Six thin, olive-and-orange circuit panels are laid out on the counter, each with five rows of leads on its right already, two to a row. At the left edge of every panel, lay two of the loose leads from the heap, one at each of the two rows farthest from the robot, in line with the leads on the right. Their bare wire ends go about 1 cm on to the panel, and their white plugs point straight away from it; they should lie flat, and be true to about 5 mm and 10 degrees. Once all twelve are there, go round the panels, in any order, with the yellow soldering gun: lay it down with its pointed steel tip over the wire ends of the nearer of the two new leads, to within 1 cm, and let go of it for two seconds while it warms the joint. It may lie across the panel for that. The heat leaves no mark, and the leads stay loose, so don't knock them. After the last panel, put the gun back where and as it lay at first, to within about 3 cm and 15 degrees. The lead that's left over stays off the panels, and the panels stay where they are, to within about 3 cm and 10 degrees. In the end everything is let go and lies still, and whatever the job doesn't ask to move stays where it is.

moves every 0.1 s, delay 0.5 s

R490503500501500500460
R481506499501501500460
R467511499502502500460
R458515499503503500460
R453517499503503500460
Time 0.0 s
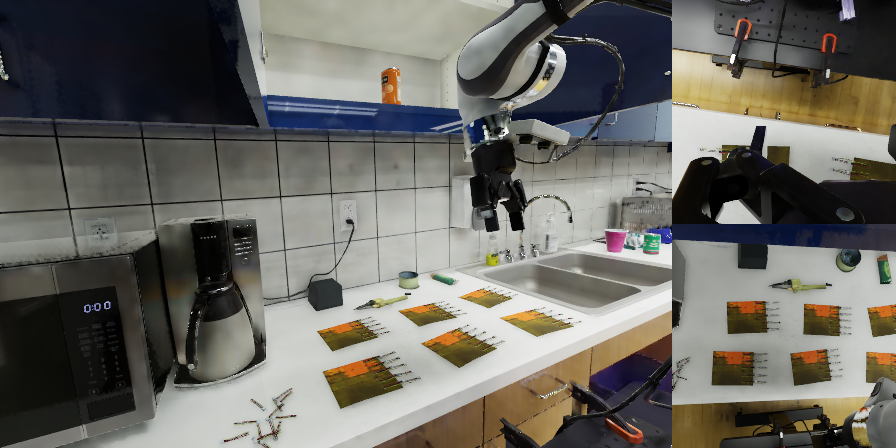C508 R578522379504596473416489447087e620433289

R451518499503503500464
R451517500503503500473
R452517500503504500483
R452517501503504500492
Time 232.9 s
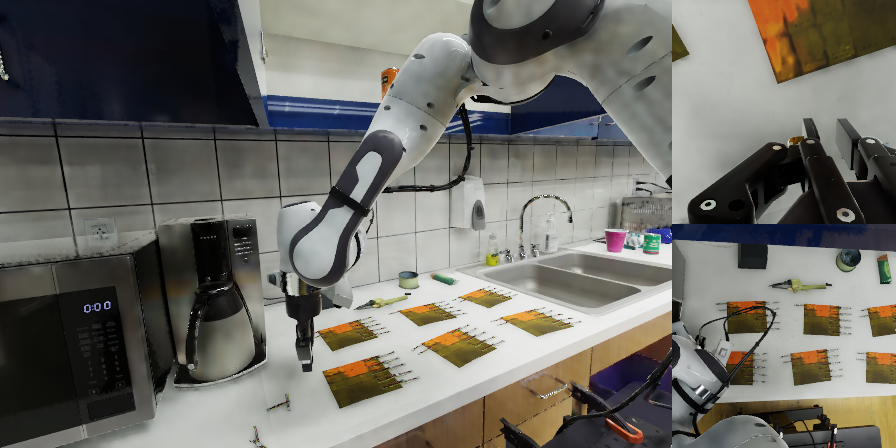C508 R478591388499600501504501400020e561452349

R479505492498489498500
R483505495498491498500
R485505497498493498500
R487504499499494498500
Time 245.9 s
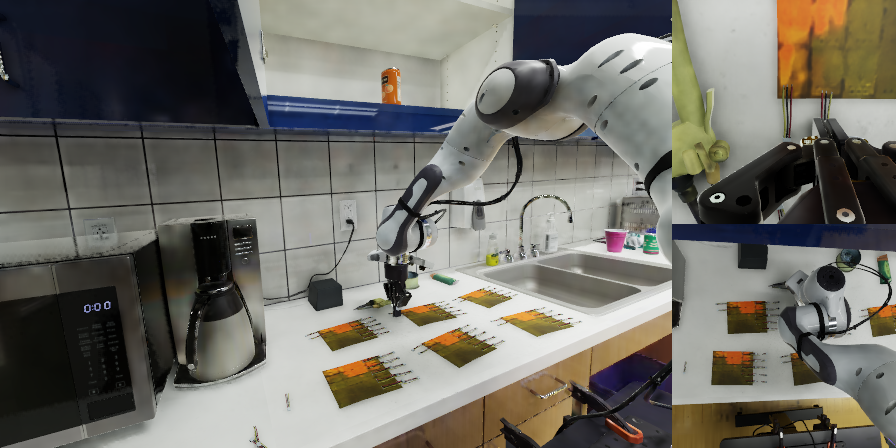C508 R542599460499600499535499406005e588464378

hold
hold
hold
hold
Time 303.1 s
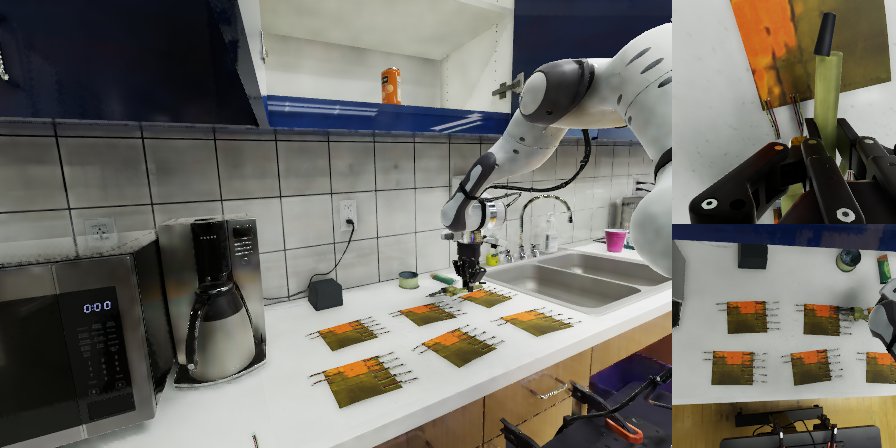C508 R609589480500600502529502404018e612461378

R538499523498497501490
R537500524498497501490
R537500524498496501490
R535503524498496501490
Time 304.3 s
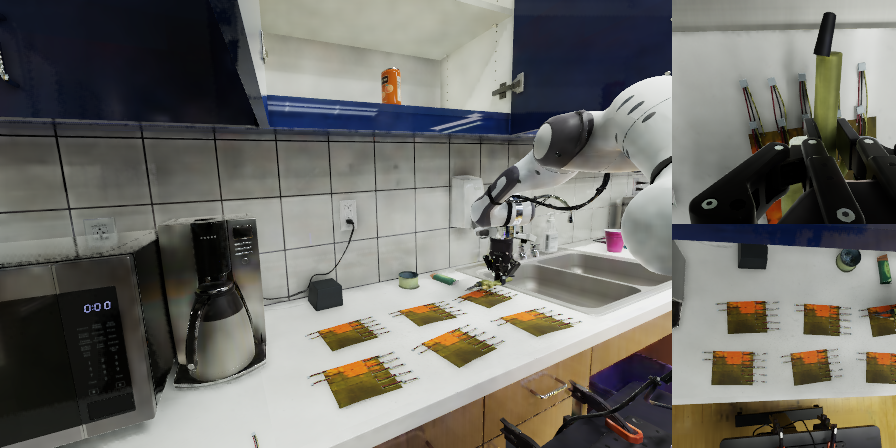C508 R646591496500600500538500408018e626481386

R498504503
R498504502
R498504502
R497502501
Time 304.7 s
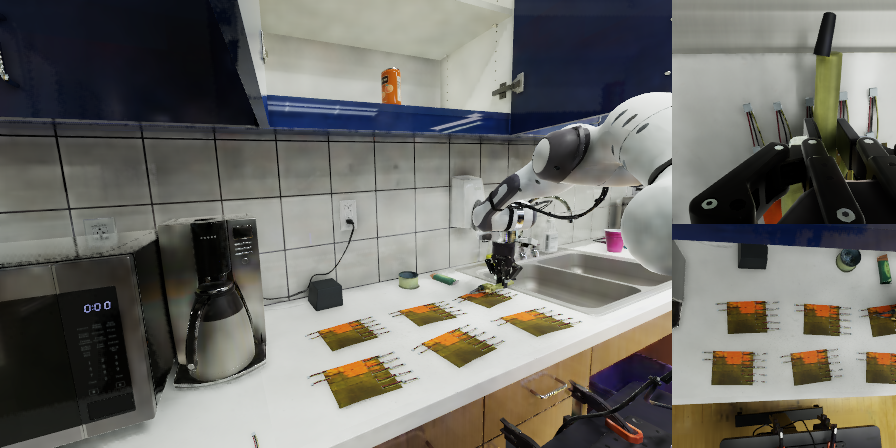C508 R649595499500600501539501408018e627488388

R497500501
R497499501
R497499501
R497499501
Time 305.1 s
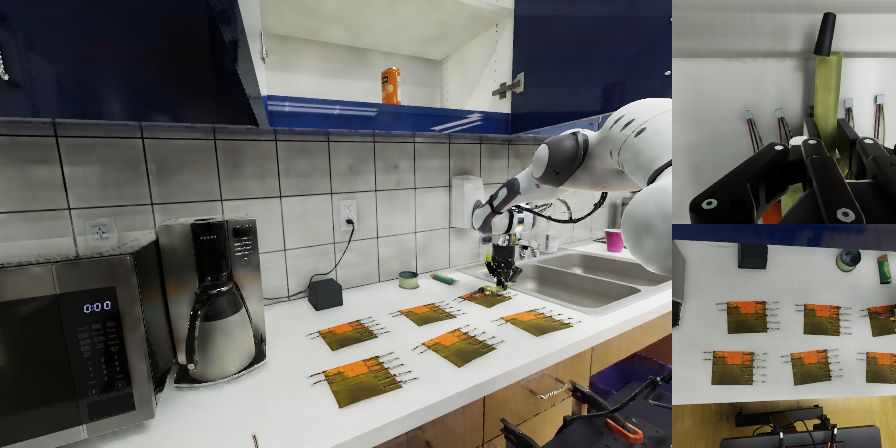C508 R649598499499600501539501408018e627490389

R497499501
R497499501
R498499500
hold
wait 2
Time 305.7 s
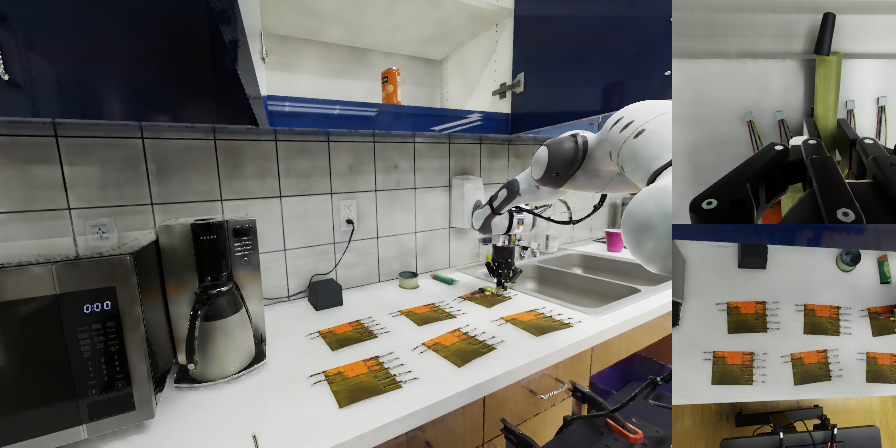C508 R649598500499600500540501408018e627491389

hold
hold
hold
hold
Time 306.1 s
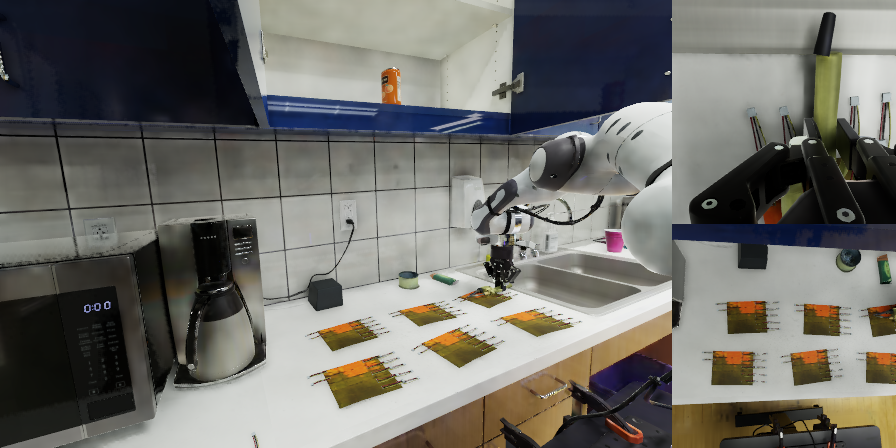C508 R649598500500600500540500408018e627491389

hold
R499499500500500500530
R499499500500500500530
R499499500500500500530
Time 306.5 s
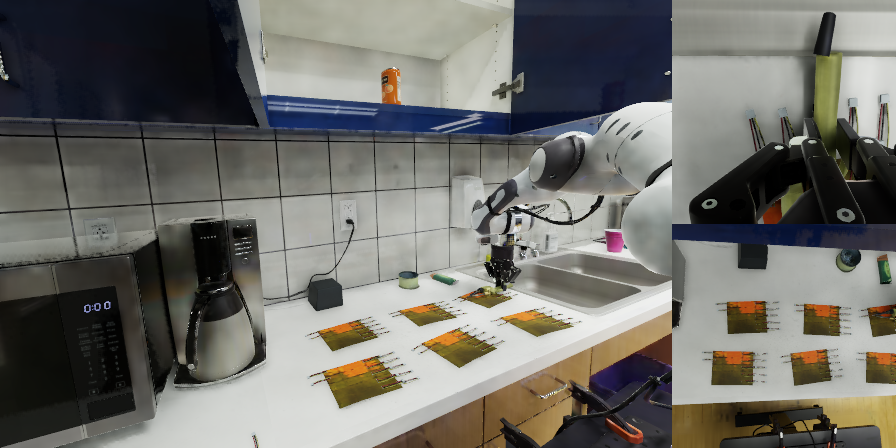C508 R649598500500600500540500408018e627492389

R499500499500500500521
R499501499500500500513
hold
hold
hold
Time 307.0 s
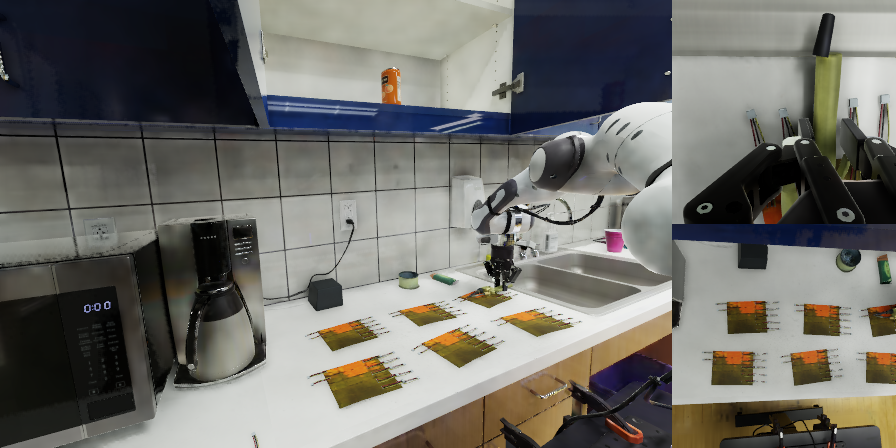C508 R649598500500600500540500408031e627492389

hold
hold
hold
hold
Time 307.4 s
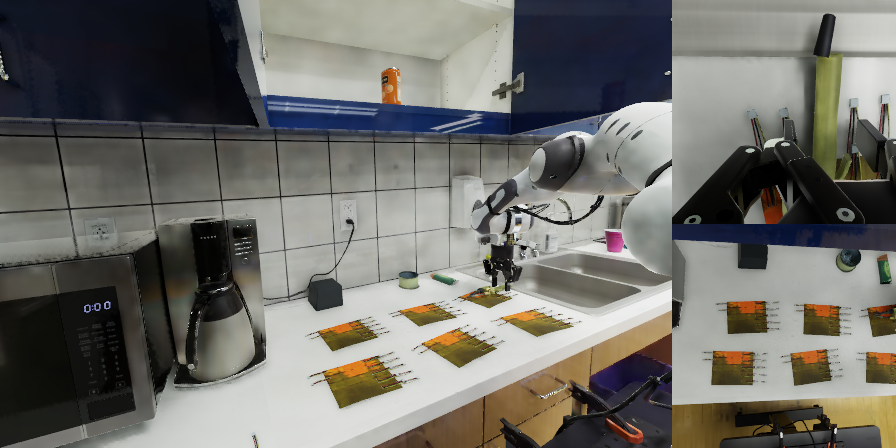C508 R649598500500600500540500408048e627492389

hold
R500501499
R500502500
hold
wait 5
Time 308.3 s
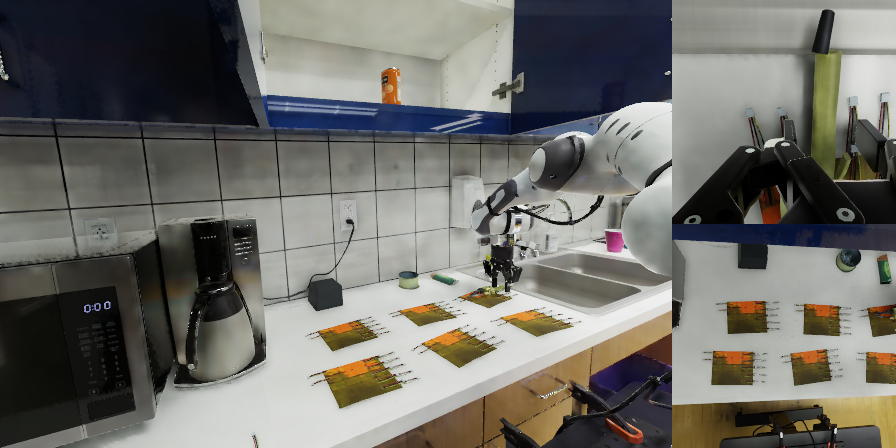C508 R649599500500600499540499408048e626492389

hold
hold
hold
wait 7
R501500500500500500460
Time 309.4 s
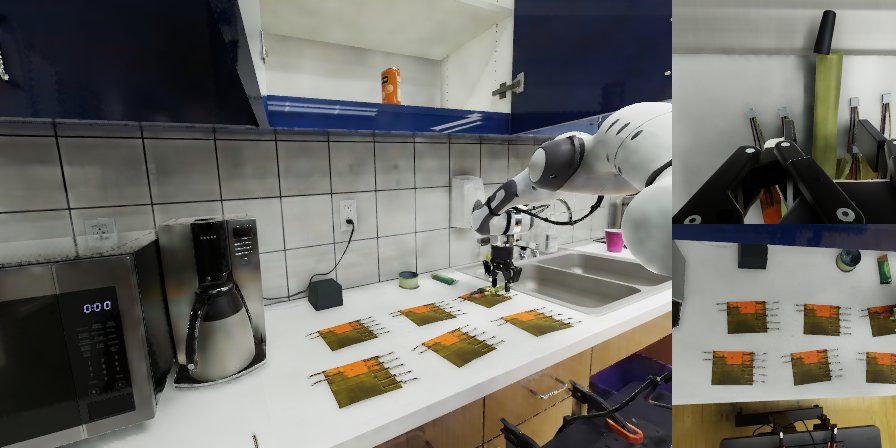C508 R649599500500600500540500408048e626492389

R501500500500500500460
R501500500500500500460
R501500500500500500464
R501500500500500500473
R500500500500500500482
R500500500500500500482
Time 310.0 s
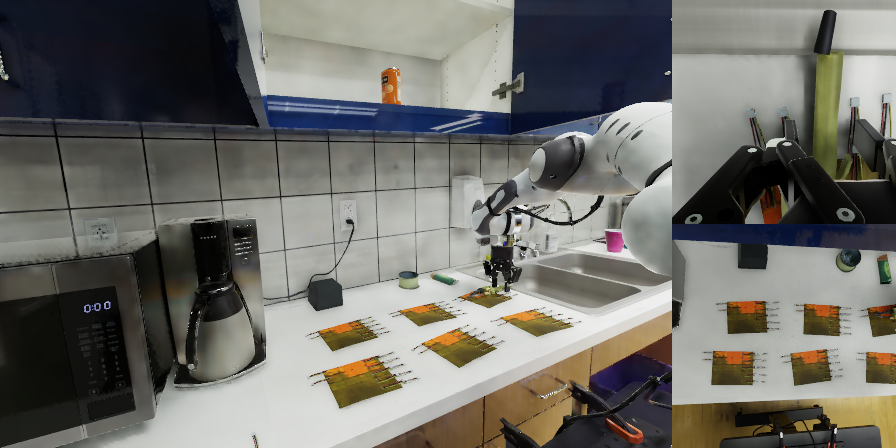C508 R649599500500600500540500408042e626492389

R500500500500500500482
hold
hold
hold
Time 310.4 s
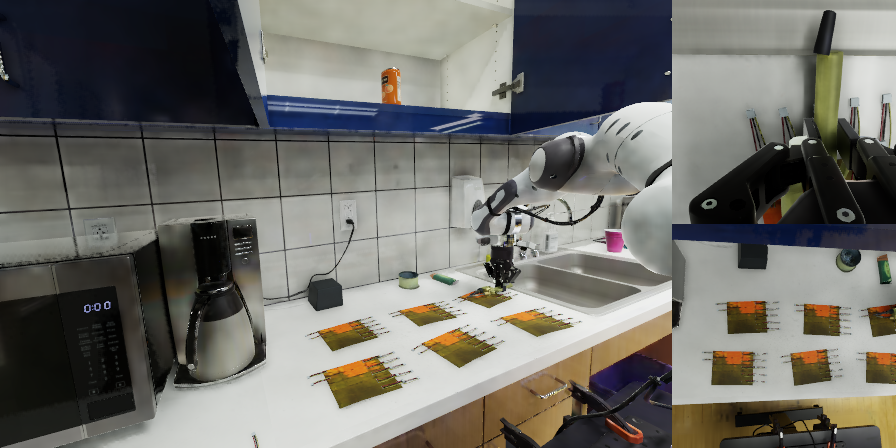C508 R649599500500600500540500408018e627492389

hold
R501491499
R501481498500501500490
R504473487500503500490
R506467475499504500490
R507470461499505501490
R508476451499505501490
R507483445499505501490
R506488442499506501490
R504491441499506501490
R504491441500506501490
